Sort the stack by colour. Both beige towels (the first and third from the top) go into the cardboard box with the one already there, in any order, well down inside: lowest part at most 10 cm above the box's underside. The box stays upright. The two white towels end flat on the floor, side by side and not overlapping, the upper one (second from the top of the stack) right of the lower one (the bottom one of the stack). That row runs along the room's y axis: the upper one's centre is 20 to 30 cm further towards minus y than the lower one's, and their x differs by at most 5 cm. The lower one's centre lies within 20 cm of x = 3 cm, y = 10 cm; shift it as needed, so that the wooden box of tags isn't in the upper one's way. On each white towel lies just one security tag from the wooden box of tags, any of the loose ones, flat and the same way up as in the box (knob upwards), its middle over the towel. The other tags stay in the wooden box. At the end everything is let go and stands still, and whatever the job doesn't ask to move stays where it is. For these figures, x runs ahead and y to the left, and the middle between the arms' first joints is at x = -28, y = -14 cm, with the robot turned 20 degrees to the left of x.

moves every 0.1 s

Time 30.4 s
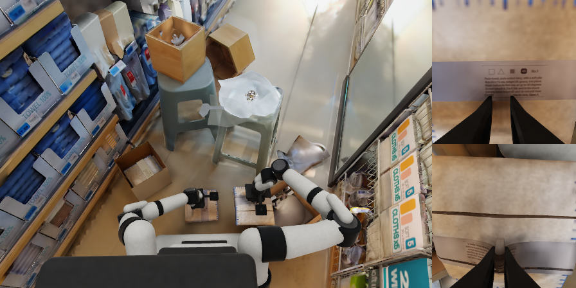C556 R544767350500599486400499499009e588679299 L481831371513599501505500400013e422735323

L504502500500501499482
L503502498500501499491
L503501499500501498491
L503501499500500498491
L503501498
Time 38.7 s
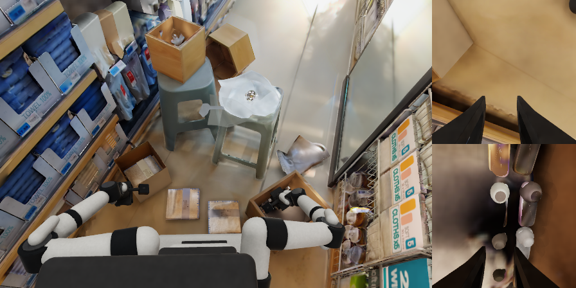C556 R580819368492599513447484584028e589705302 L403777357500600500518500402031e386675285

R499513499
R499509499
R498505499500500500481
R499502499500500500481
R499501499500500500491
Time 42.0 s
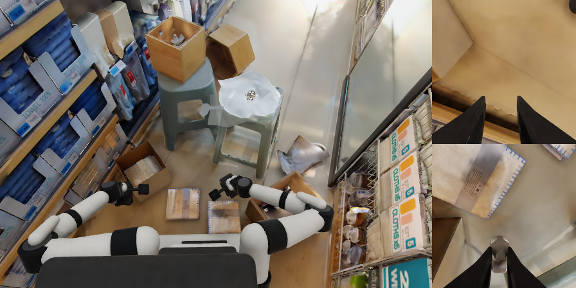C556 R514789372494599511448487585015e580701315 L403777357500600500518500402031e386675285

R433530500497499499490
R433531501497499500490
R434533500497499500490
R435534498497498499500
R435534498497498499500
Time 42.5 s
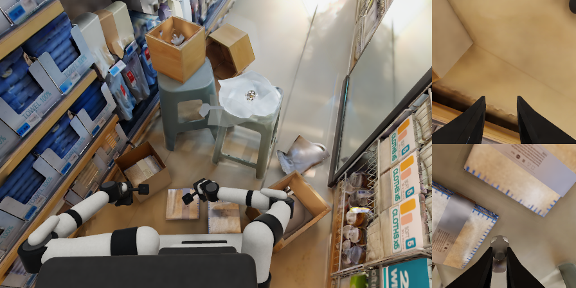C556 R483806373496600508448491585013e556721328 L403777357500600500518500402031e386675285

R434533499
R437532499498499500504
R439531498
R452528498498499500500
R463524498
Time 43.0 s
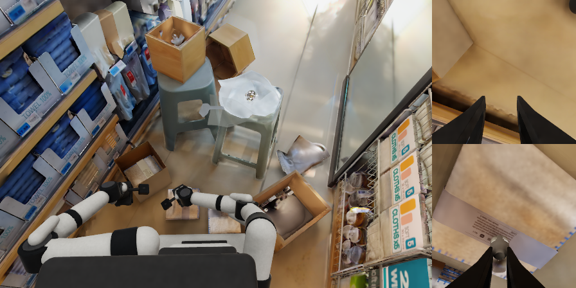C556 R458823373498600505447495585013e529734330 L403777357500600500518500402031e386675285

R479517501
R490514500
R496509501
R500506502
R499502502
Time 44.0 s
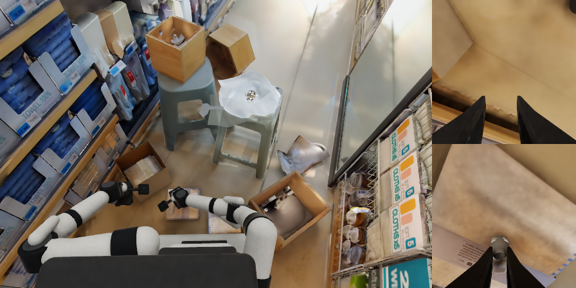C556 R454829373497600505447495585013e522737329 L403777357500600500518500402031e386675285

hold
hold
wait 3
R500500500500500500516
R500500500500500500516
R501496500500500500511
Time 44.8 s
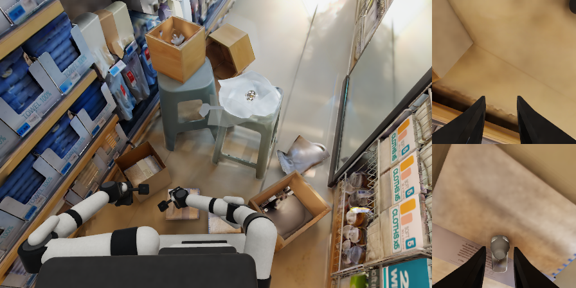C556 R454829373497600505447495585028e523736329 L403777357500600500518500402031e386675285

R501492500
R509482499
R520475500
R543473499500501498500
R557471499
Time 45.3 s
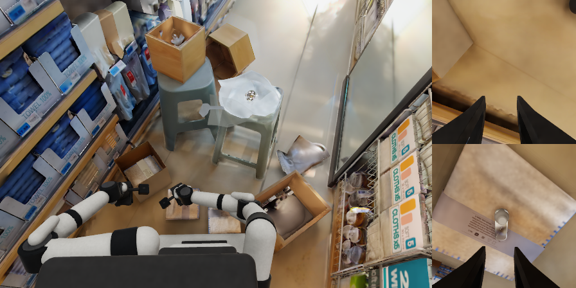C556 R459816373493600507446490583028e535731331 L403777357500600500518500402031e386675285

R569472500500502498500
R574472501501502498500
R574473499
R572472499501501499500
R570471499501501500500
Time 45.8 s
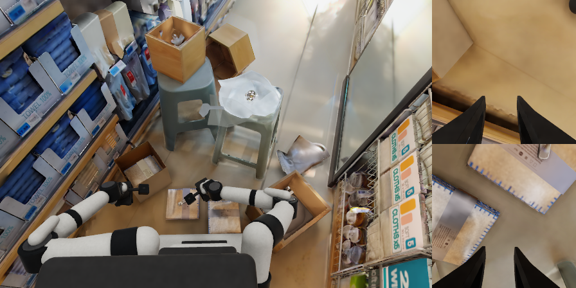C556 R491802373494599509446489584028e564716326 L403777357500600500518500402031e386675285

R571471499501501500500
R571471501502502500500
R571471501
R572476499501502500500
R573479498
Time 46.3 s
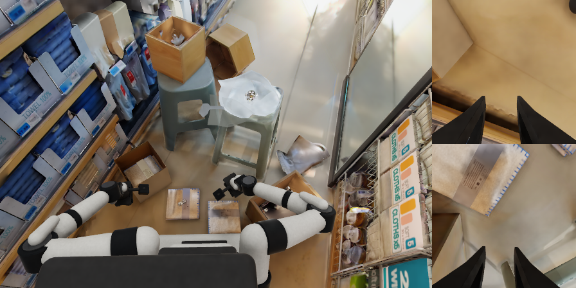C556 R525789373492599512446486583028e583697311 L403777357500600500518500402031e386675285

R574485496
R573488496501502500500
R575493497
R577497496
R575500496
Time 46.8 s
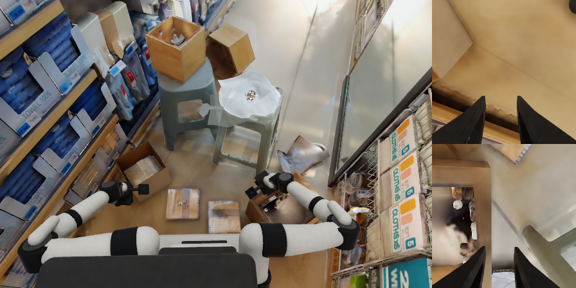C556 R560784373492599514446484583028e590685297 L403777357500600500518500402031e386675285

R572503493
R567514492
R561523494
R543541495499500501500
R526555496
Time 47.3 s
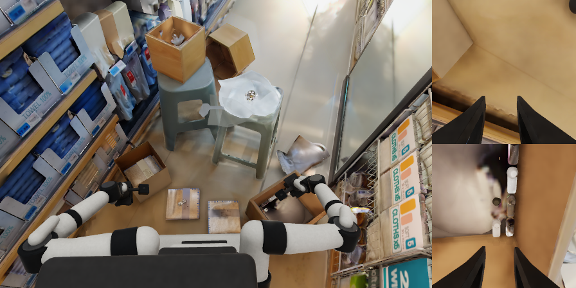C556 R592793373494599515448484584028e591689297 L403777357500600500518500402031e386675285

R503562497
R493559498
R491541500
R493526499
R497512499
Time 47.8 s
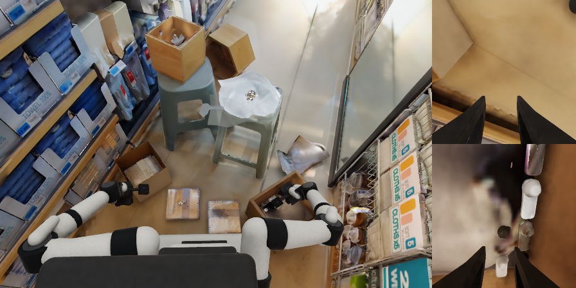C556 R591814373492599513447484583028e588704304 L403777357500600500518500402031e386675285

R499503500
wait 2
R500501499
R500501498
hold
R501501499
R501502498
R500501499
hold
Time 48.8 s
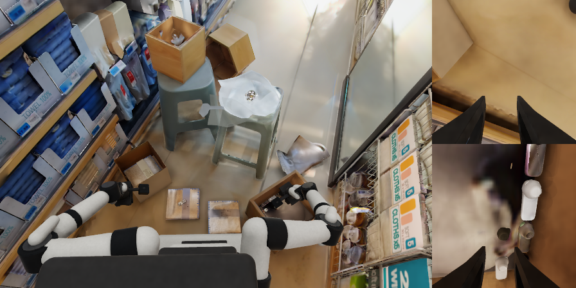C556 R591814373492599513447484584028e588705305 L403777357500600500518500402031e386675285

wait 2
R499502501
R498504502
R497509503
R497513503
R497515501
R497515501
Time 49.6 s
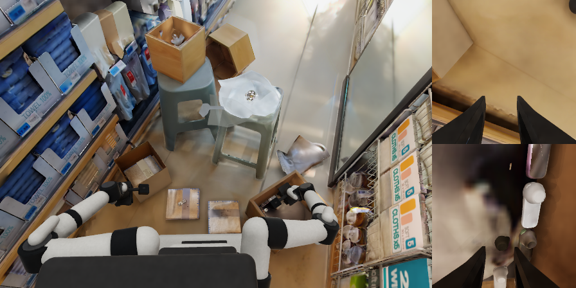C556 R590819374492599513448485584028e587709306 L403777357500600500518500402031e386675285

R498511501
R498507501
R498503501501500500481
R499501501501500500481
R500501500500500500491
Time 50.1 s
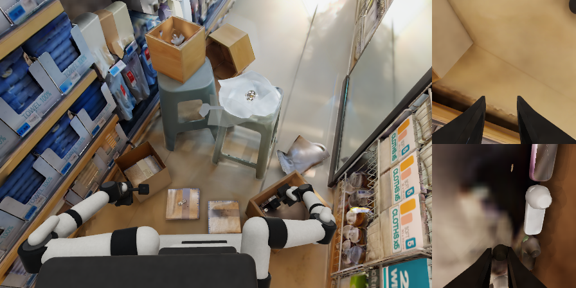C556 R590821374492599513448485584015e586711307 L403777357500600500518500402031e386675285

R499501500500500500494
R499501500500500500494
R499501500500500500495
R500501500500500500495
R500500500500500500495
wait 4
R499499500
R499497500
R500491500
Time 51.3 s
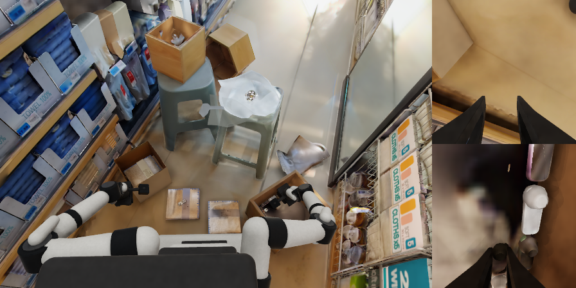C556 R589821374491599514447484584014e586710306 L403777357500600500518500402031e386675285

R501487500
R503474499
R508460501501501499504
R508444500501501499490
R508435497
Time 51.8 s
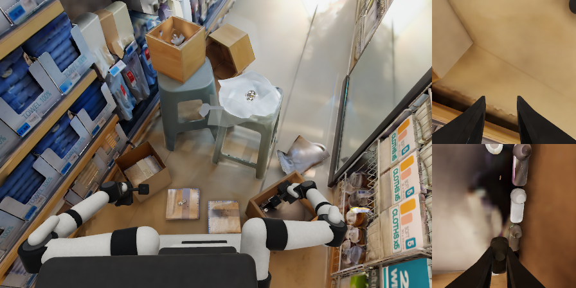C556 R587806372489599513447483583014e590699302 L403777357500600500518500402031e386675285

R497435495500500498504
R488439493
R467455490499501498490
R454468488
R443482486498500498504
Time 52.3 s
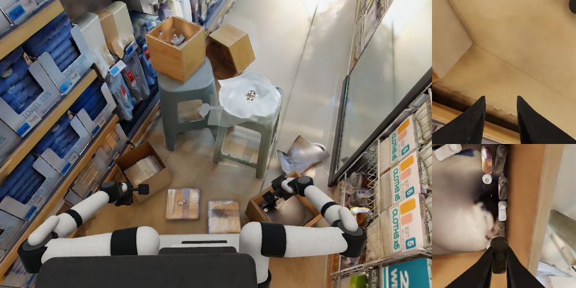C556 R572785367493599512448486584013e591682293 L403777357500600500518500402031e386675285

R437490487
R435496487498500499500
R433499488
R433505488498499499500
R435511488498499498500
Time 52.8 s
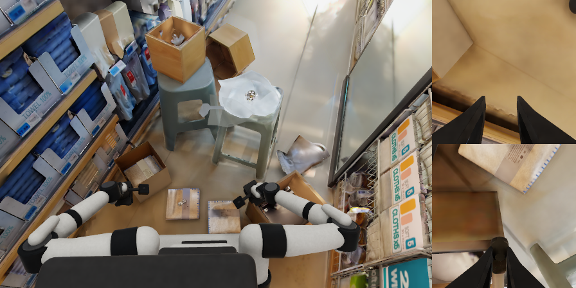C556 R540786361496599509449490585013e589686298 L403777357500600500518500402031e386675285

R439524488
R443535487498498500500
R451549483496498500500
R458555487497499499500
R464556489
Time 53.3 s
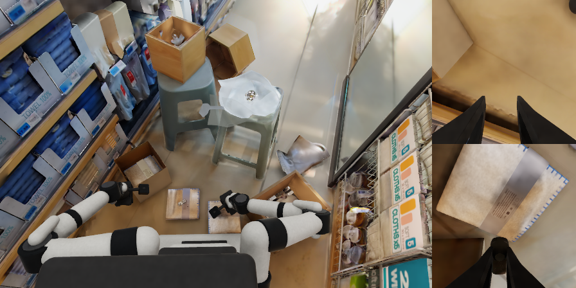C556 R516806356498600507448493585013e581707312 L403777357500600500518500402031e386675285

R466555488497499501500
R475547492
R482539495
R490526498
R495517500
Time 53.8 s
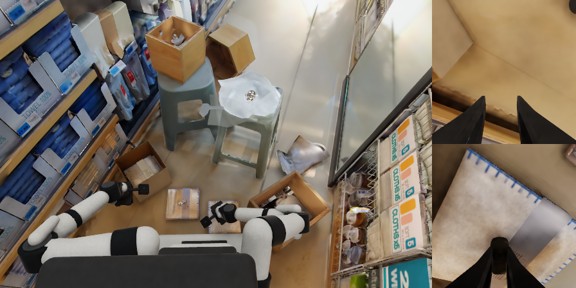C556 R507827351497600504447495585013e572724316 L403777357500600500518500402031e386675285

R499509504
R500505504
R499502502
R500501502
R500500503
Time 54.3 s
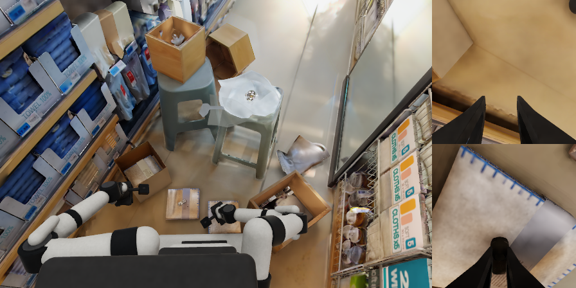C556 R507829352497600504447495585013e571726316 L403777357500600500518500402031e386675285

R500499503
R500499503
R500499502
R500499502
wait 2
R500499501500500499518
R501500501500500499518
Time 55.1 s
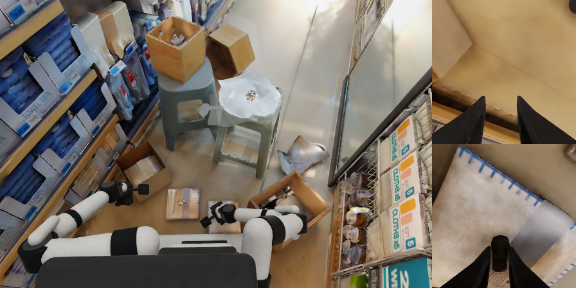C556 R507829352497600504447495585023e571725316 L403777357500600500518500402031e386675285

R500494500500500500516
R501488499500500500505
R498472500499500500500
R500460501498501499500
R498447500496501500540
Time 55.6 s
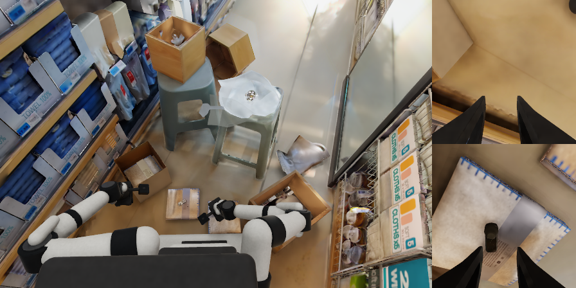C556 R503816353495600504446494584040e573719317 L403777357500600500518500402031e386675285

R496439499495501501540
R496443500495501501540
R497451502495501501524
R499468501496502500512
R500479499
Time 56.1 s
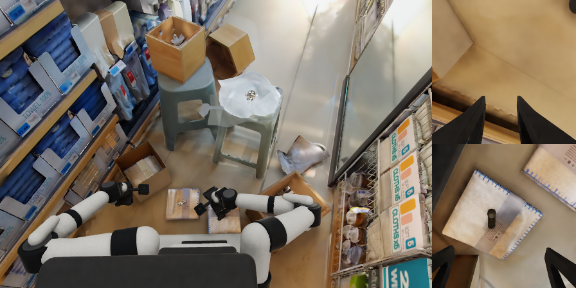C556 R500793354492600498447498585090e576707318 L403777357500600500518500402031e386675285

R501492496
R502497496
R503499497
R503499497
R502499497
R502499497
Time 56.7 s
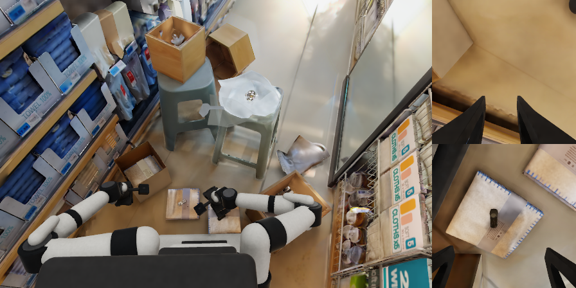C556 R500792353492600497447499585090e577706318 L403777357500600500518500402031e386675285

R501500498
hold
hold
hold
hold
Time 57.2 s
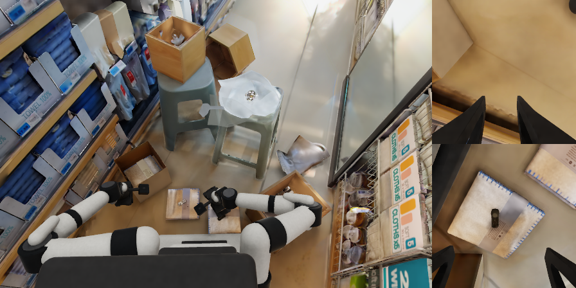C556 R501792353493600496448499585090e577706318 L403777357500600500518500402031e386675285

hold
hold
hold
hold
hold
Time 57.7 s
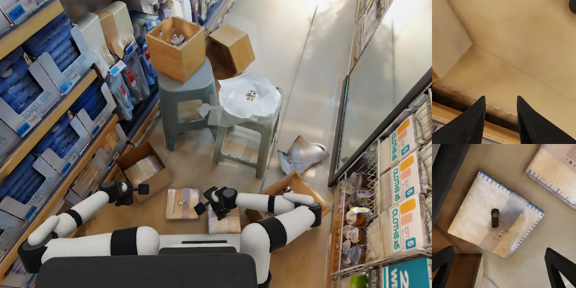C556 R501792353493600496448499585090e577706318 L403777357500600500518500402031e386675285

hold
hold
hold
hold
hold
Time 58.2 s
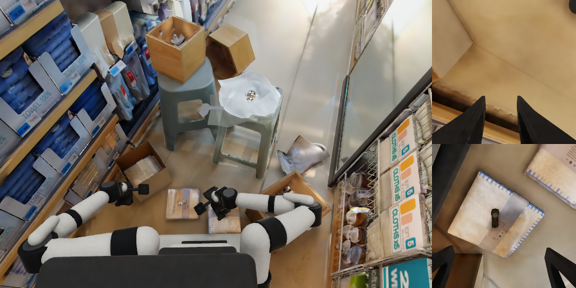C556 R501792353493600496448499585090e577706318 L403777357500600500518500402031e386675285

done
